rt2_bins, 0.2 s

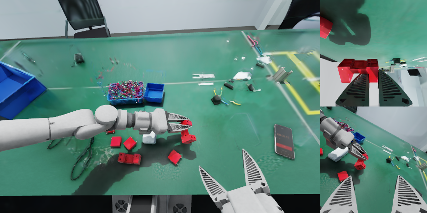R 372 -272 222, 77 0 -63, 31 -87 39, 119. L 549 -197 99, 16 -90 -41, 98 17 0, 26. Camera 305 -114 630, 53 6 -85, 5 -100 -5

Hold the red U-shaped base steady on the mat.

0 131 130 122 140 132 124 2 128 128 128 128 128 128 255
